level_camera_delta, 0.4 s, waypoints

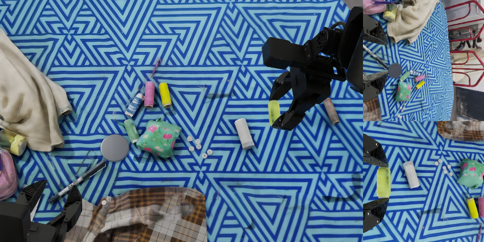R 199 1026 387, -35 93 -14, -1 15 99, 57. L -224 913 201, 14 57 81, 99 0 -17, 50. Camera 1098, 0 94 34, 100 0 0

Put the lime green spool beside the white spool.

R535522501501477499487 L500500500500500500501
